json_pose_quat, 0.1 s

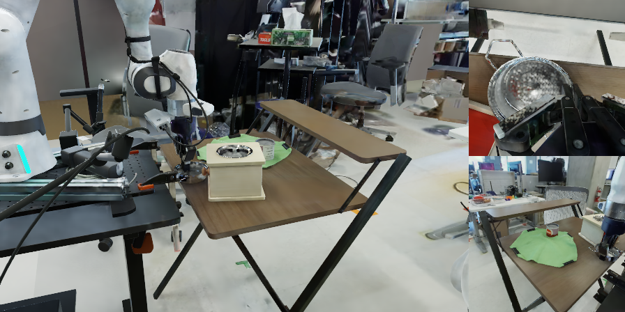R 421 24 19, 0 0 -100, -14 99 0, 7. Camera 213 -1038 486, 30 88 -37, 95 -32 0
{"arm": {"position": [0.421, 0.024, 0.019], "rotation": [0.001, -0.071, 0.997, -0.001], "gripper": 0.007}}

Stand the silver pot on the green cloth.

{"arm": {"position": [0.416, 0.028, 0.027], "rotation": [-0.001, -0.069, 0.998, -0.002], "gripper": 0.000}}
